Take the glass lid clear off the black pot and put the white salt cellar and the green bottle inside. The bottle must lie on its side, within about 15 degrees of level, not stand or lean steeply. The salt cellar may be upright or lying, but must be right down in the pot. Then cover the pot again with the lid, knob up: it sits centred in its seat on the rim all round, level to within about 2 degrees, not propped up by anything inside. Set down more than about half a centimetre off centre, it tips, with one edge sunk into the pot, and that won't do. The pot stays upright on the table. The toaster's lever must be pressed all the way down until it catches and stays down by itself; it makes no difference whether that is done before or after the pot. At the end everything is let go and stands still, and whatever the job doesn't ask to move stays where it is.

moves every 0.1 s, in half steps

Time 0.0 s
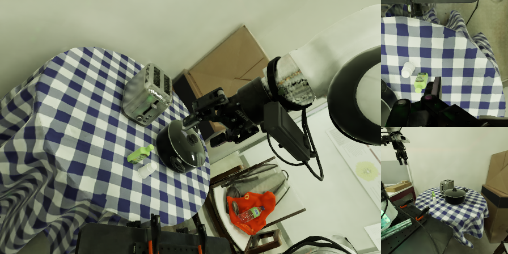C527 R559553325496600502402496481088e635460232

R517510520500500500485
R534520540500500500485
R565538577500500500487
R590552608
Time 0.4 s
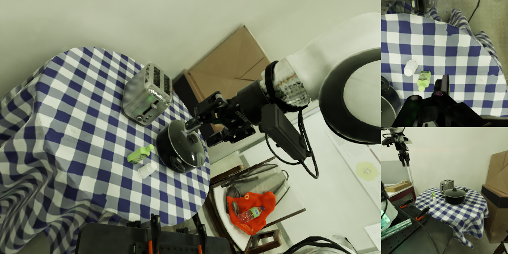C527 R563555331495600502402496481073e634459235

R608564629500500497500
R612570636
R614572638497498494500
R611572638496498496500
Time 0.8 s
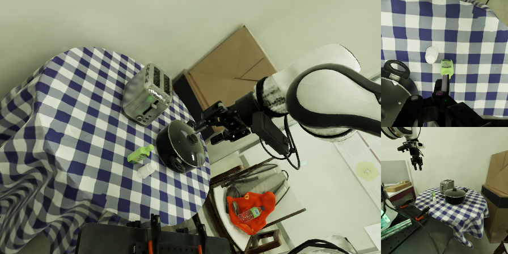C527 R581565350496600502402497482072e628454247

R608570641
R605568644
R607568648
R607570648497496497500
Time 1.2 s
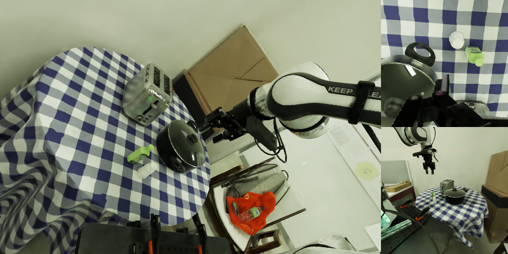C527 R597574369497600502402497482072e624451267

R608570649497496494500
R609572651497498494500
R609572651
R611572652
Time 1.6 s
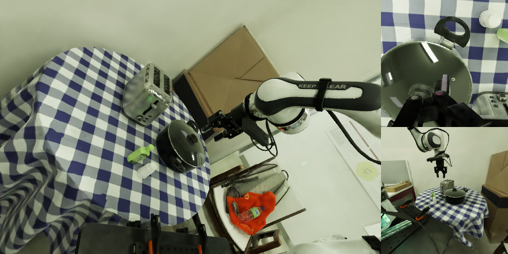C527 R613584389498600501402498483072e625453290

R609572648
R608570646499496496500
R591560624499496496500
R574550607
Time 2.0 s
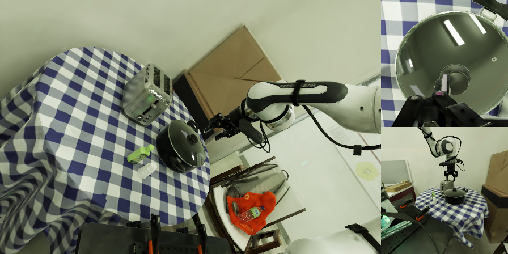C527 R628594407499600500402499483072e627460309

R546532570
R525514543
R513502521
R510494510
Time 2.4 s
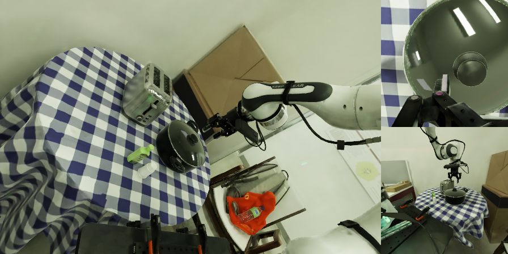C527 R632597414499600500402499482072e628465316

R508492503
R507492501
R507494499
R507496499
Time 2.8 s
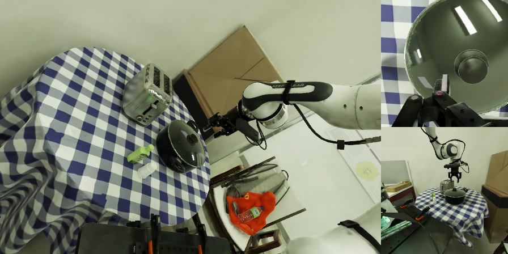C527 R632597414500600500402500481072e628465316

R506498497
R504498499
hold
hold
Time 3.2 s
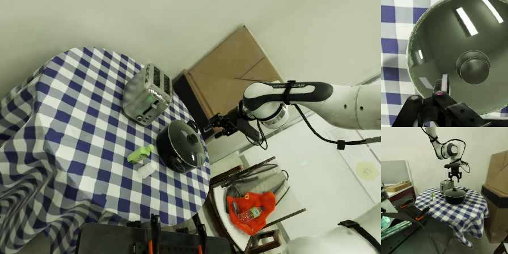C527 R633597414500600500402500481072e629465316

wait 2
R493514510
R487530521
R484560530
R481590535
R481600532
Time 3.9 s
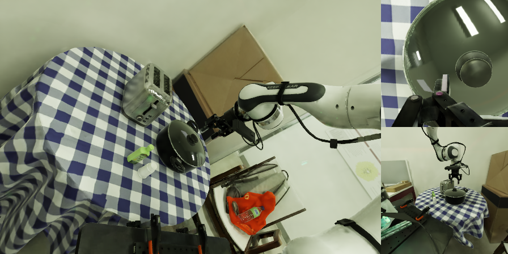C527 R632603416500600498402500481072e629468320

R486602528
R487584524
R490566521
R490540518
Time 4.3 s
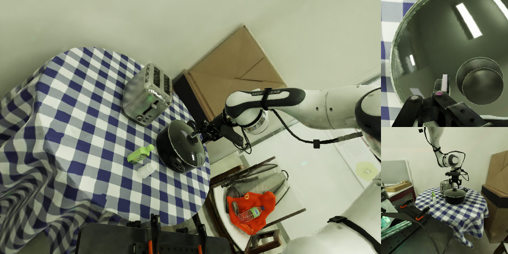C527 R632615417500600497402499480072e629474327

R491520517
R490510515
R491504514
R490506513
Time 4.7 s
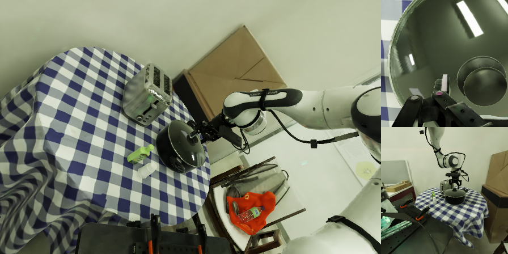C527 R632616418500600498402499480072e629475328

R490506510
R491508508
R493508504
R496506501
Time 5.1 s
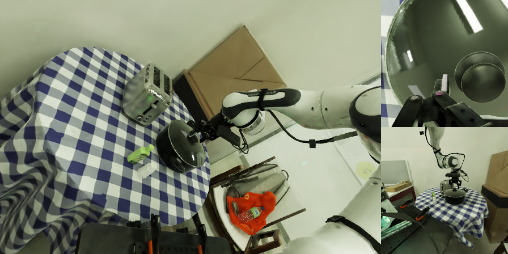C527 R630617419500600500402500481072e628476329

hold
hold
hold
hold
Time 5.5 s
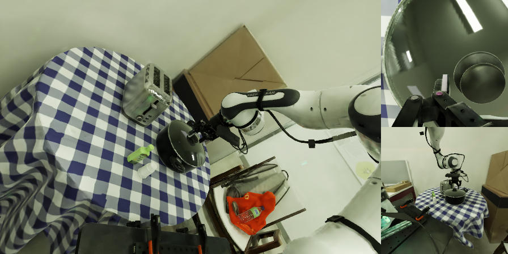C527 R630617419500600500402500481072e628476329

hold
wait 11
R501498499500500500460
R501498499500500500460
R501498499500500500460
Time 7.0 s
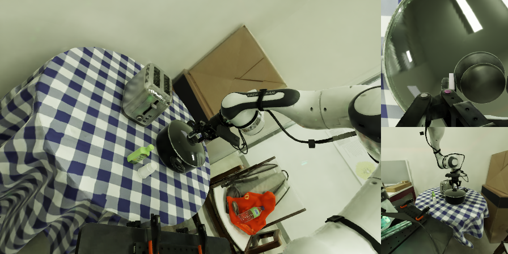C527 R630617419500600500402500481055e628476329

R501498499500500500460
R501498499500500500460
R501498499500500500460
R501498499500500500460
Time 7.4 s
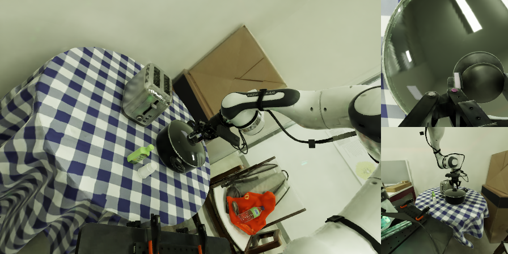C527 R630617419500600500402500481048e628476329

R501498499500500500460
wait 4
R499472496
R497446494
R468418467
R441396440
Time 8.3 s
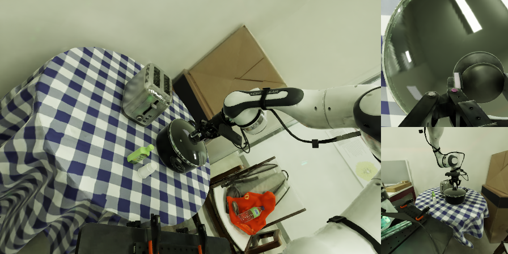C527 R629613418500600500402500481048e628473326

R404408403
R378428376
R364452362
R361468362
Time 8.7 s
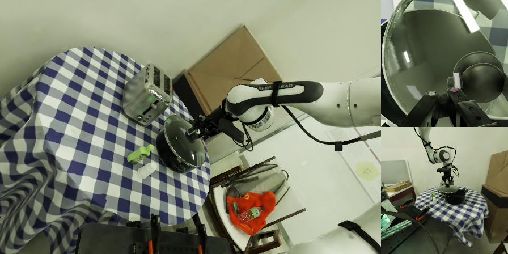C527 R612605402500600498402500481048e623464314

R358474379
R355476396
R346474424
R338472447
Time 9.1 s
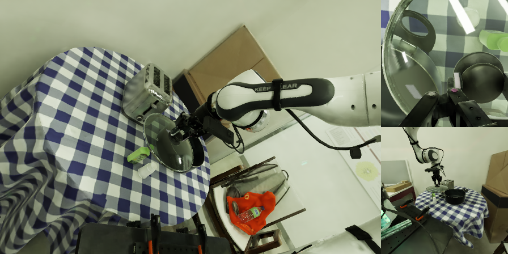C527 R590604386501600497402500481048e617459306

R330474476
R326476497
R323482520
R320494537
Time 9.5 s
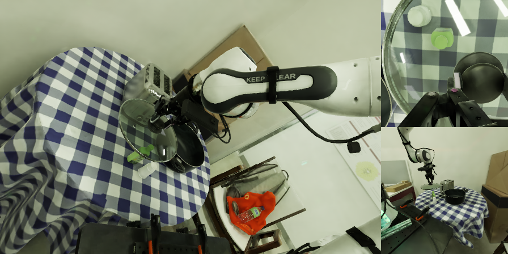C527 R565601381500600501402500480048e611460305

R323524546
R327554550
R361604544
R392644539
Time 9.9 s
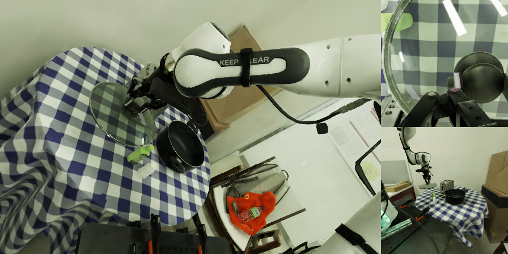C527 R543607384500600501402500480048e601468314

R433668532
R460676534
R474650531
R480620528
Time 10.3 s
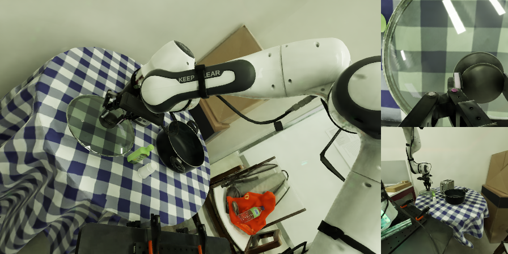C527 R539631385500600498402500481048e593482325

R479584527
R477558525
R477532522
R480514520
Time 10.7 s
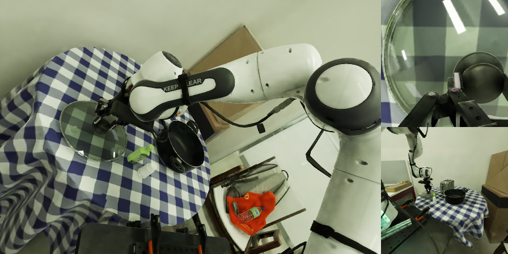C527 R538641386500600498402499481048e590490330

R483506517
R484502515
R487502513
R489504511
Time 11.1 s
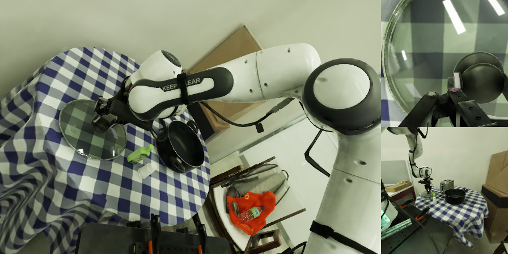C527 R537640387500600499402500481048e589490330

R489504508
R491506506
R496504504
hold
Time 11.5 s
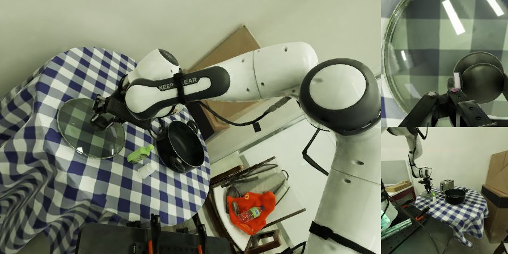C527 R536641388500600500402500481048e588491330

hold
hold
hold
hold
hold
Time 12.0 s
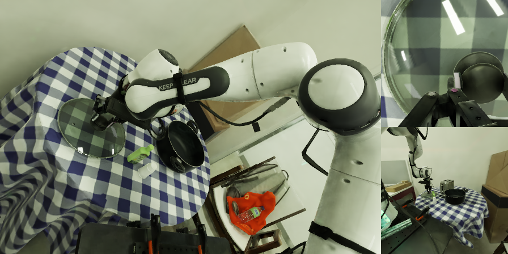C527 R536641389500600500402500481048e588491330

R500498497500500500524
R500498497500500500524
R500498497500500500524
R501500496499500499517
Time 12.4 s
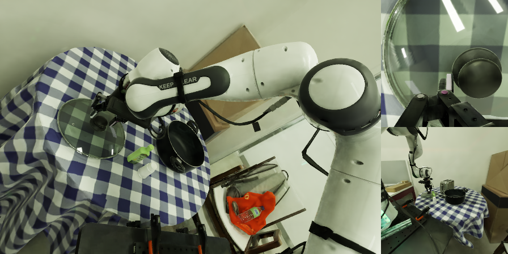C527 R536640390500600501402500481068e588491330

R504504490497500500508
R504506490
R504506490
R504506490
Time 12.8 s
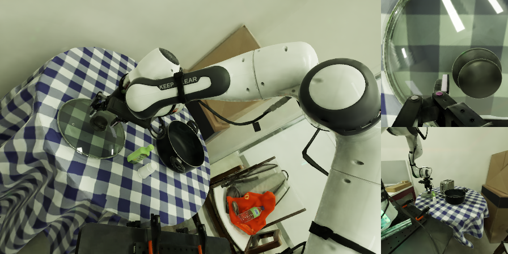C527 R536641389500600501402500481072e588491330

R503504492
R503502494
hold
hold
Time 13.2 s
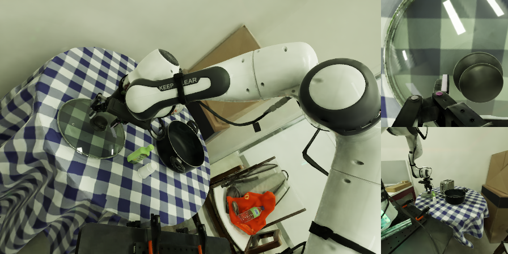C527 R536641388500600500402500481072e588491329

R501476499
R503452500500502500500
R523414494500518500500
R543382486499532499500
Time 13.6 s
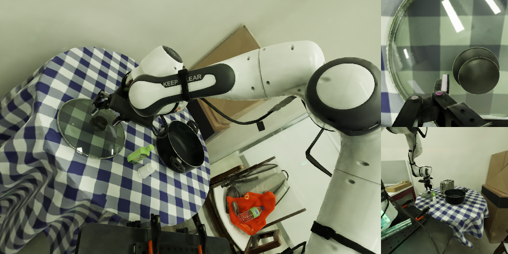C527 R537636389500600500401500485072e590487328

R568382475499550499500
R588392467499562499500
R601418462500570497500
R604440460500572497500
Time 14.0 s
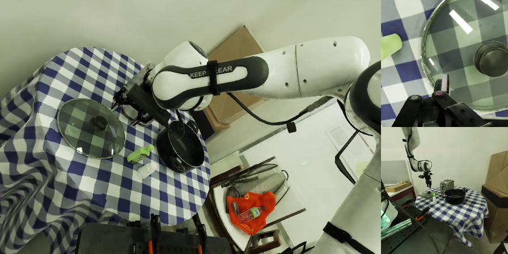C527 R547622386500600499401500516072e596475320

R602456461500574497500
R596464464501574499500
R591466467503576500500
R586468471506576500500
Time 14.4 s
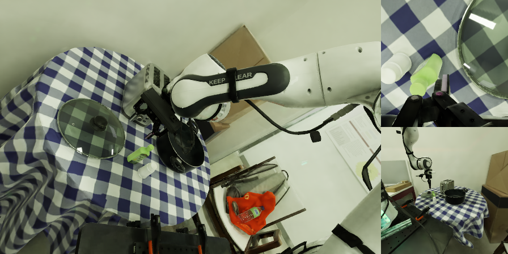C527 R563618381501600497414503551072e601468314

R584468474507574501500
R582468475507574501500
R582472475507574501500
R581474476507574501500
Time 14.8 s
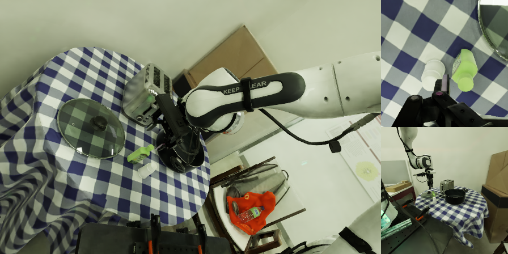C527 R576616377501600497439503579072e605464309

R581482476507576501500
R578488476507576501500
R575508479507572501500
R572524482507568501500
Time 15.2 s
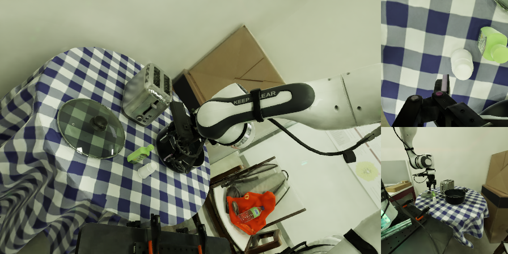C527 R589617372501600497473503596072e608461307

R551542489507550501500
R533556499506534500500
R515546510506518500500
R504532518506510500500
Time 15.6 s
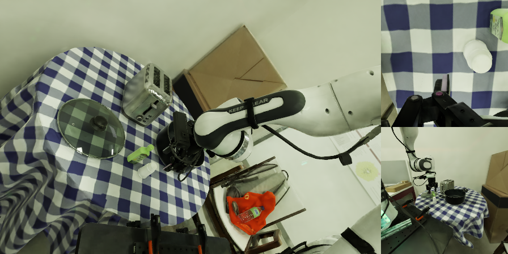C527 R595623368500600497489503599072e608463309

R498518521506506500500
R496506524506504500500
R494502525506504500500
R493500527506504500500
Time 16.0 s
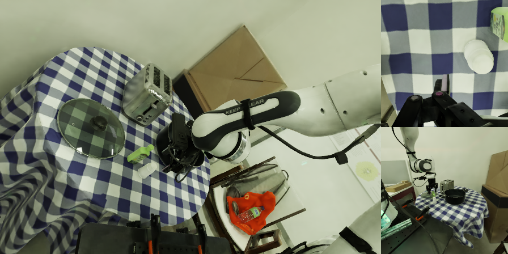C527 R595624369500600498491502600072e607464311

R494502523
R497504514
R499504507
R500504503
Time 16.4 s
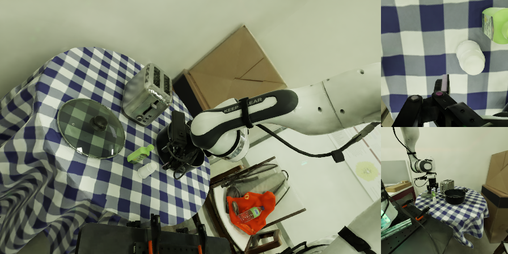C527 R595624371500600499492501600072e606465311

hold
hold
hold
hold
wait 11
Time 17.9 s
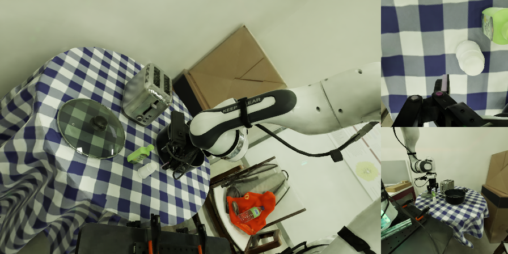C527 R595624372500600500492500600072e606465312

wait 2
R500524494
R500550494
R499584493
R500610492
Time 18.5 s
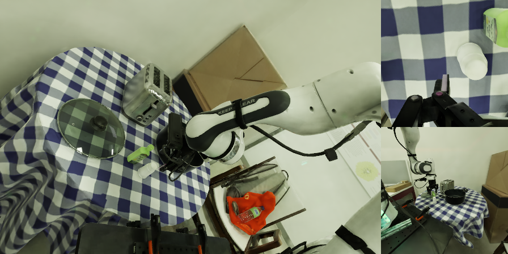C527 R594629371500600500494500600072e604468315

R503610497
R504600504
R501570510
R497544511
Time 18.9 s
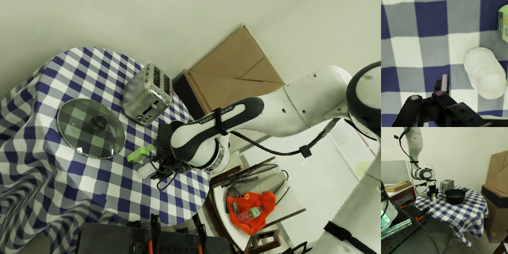C527 R596641369502600500494500600072e602476324

R493524510499496504500
R493514507500494506500
R496510504
R501508501
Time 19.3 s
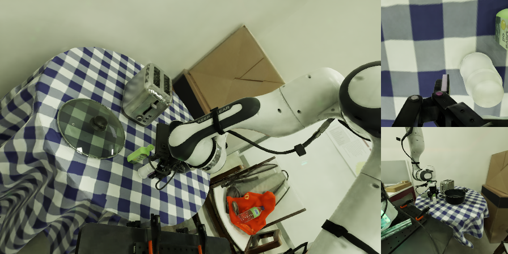C527 R595642371500600500492500600072e603478326

R501506499
R500504497
hold
hold
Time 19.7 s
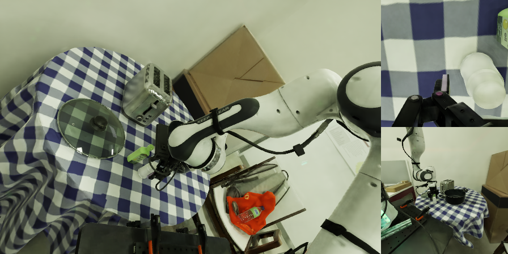C527 R595643371499600500491500600072e603478327

hold
hold
hold
R501498499500502497460
R501498499500502497460
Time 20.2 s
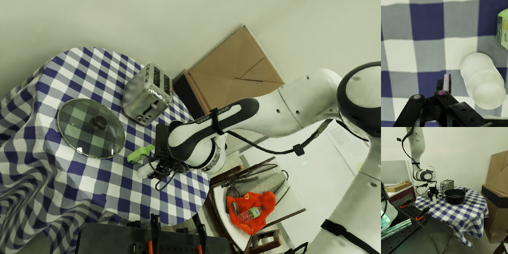C527 R595643371499600500491500600064e603478327

R501498499500500497460
R501498499500500497460
R501498499500502500460
R501498499500502500460
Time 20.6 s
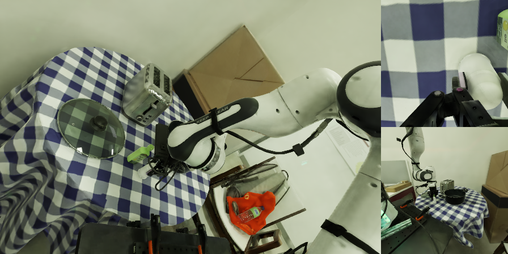C527 R594643371500600500491500600039e602478327

R501498499500502500461
R501498499500502500461
R501498499500502500461
hold
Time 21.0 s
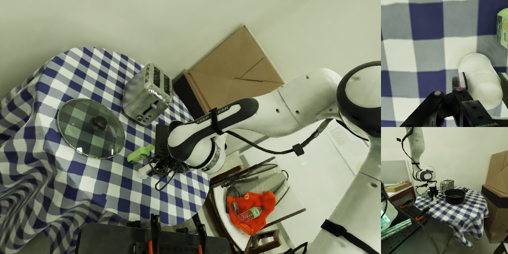C527 R595643371500600500491500600039e602478326

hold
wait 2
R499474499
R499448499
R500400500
